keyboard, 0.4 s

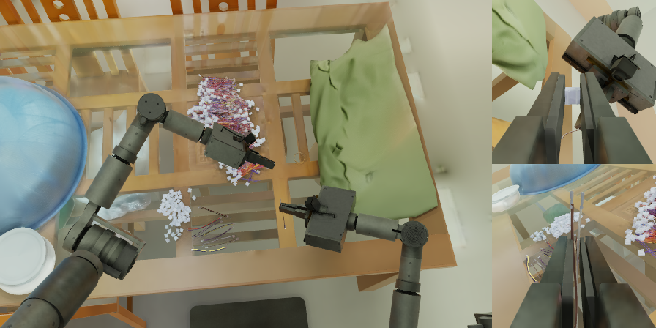R 89 1053 307, -91 29 29, 37 30 88, 3. L 48 993 400, 90 31 -31, 4 -76 -65, 8. Camera 1207, -1 93 37, 100 1 0

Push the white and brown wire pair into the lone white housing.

R> d12 r22 w12 k27 e6 j22 x3 L> d33 s7 k10 q1 l12 x5
